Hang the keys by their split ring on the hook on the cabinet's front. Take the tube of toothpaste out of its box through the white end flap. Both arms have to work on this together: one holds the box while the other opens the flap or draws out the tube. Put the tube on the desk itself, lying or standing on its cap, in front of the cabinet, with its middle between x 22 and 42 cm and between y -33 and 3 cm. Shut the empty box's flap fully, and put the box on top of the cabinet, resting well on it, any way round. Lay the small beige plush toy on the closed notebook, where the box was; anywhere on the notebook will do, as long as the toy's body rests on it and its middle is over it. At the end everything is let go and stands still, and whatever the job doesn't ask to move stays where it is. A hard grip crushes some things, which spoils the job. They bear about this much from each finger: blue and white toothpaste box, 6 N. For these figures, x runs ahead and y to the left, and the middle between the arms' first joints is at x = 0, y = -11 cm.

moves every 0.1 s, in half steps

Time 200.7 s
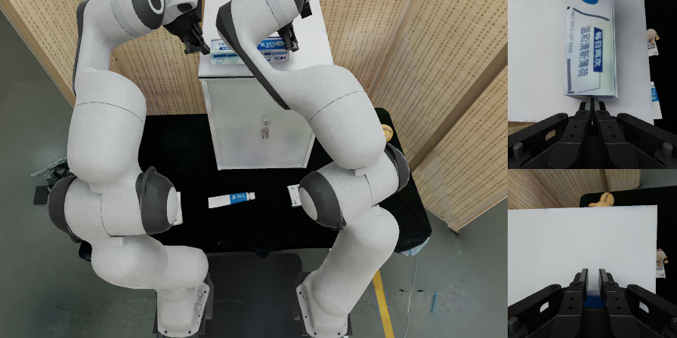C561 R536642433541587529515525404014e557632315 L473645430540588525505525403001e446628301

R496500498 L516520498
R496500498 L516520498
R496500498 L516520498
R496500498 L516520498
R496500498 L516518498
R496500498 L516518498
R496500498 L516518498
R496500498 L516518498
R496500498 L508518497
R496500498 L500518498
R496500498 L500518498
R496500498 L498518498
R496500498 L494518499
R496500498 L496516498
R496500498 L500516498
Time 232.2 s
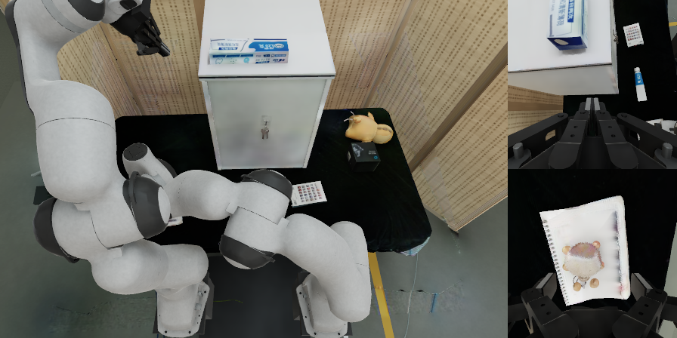C561 R412767368488599500501500400085e510657307 L448636417541588523504524403001e443627296

hold
hold
hold
hold
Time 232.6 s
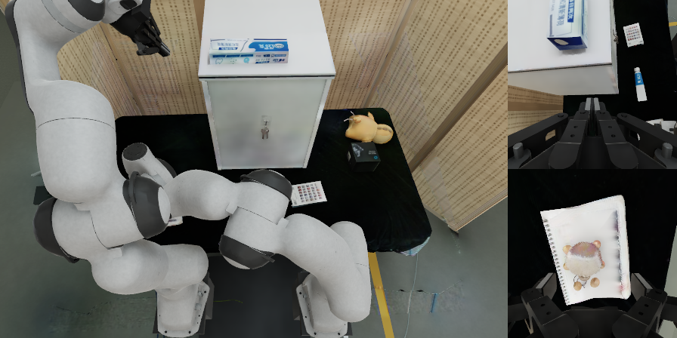C561 R412767368488599500501500400085e510657307 L448636417541588523504524403001e443627296

L500500500500500500540
L500500500500500500540
L500500500500500500540
L500500500500500500540
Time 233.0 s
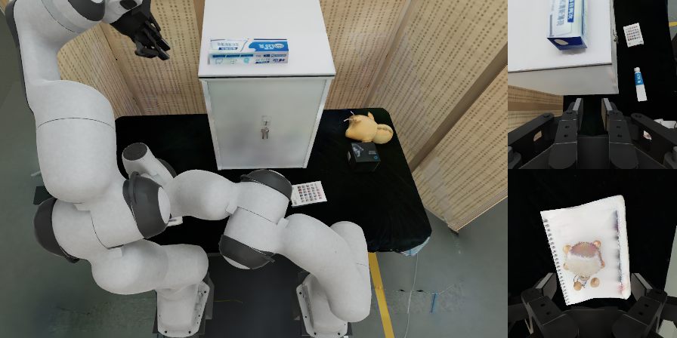C561 R412767368488599500501500400085e510657307 L448636417541588523504524403028e443627296

L500500500500500500540
L500500500500500500540
L500500500500500500540
L500500500500500500534
